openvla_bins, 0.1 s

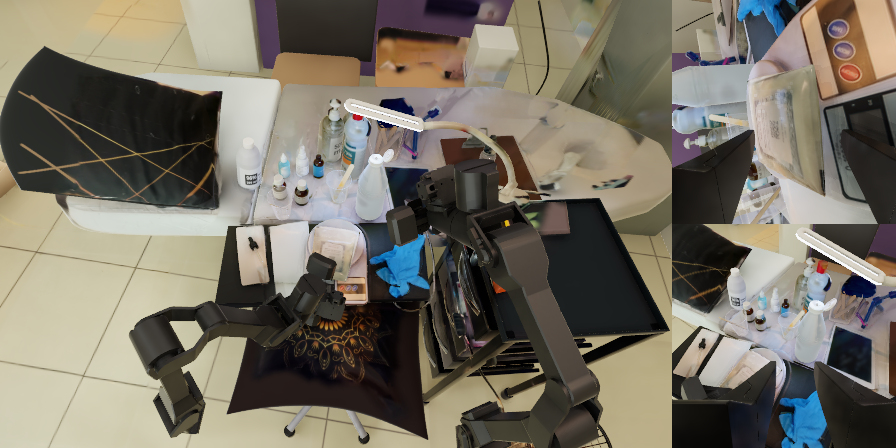R 148 -43 768, -37 -31 88, 90 -35 26, 26. L -23 127 1015, 38 -38 84, -24 84 49, 59. Camera 987, 3 -56 -83

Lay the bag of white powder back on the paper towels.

128 128 128 128 128 128 81 126 127 128 129 127 127 175
